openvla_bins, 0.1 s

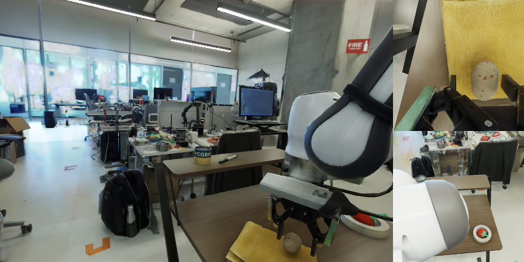R 233 264 449, -3 99 16, -75 -13 65, 68. Camera 371, 5 -98 -17

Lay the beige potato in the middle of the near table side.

128 128 128 128 128 127 79
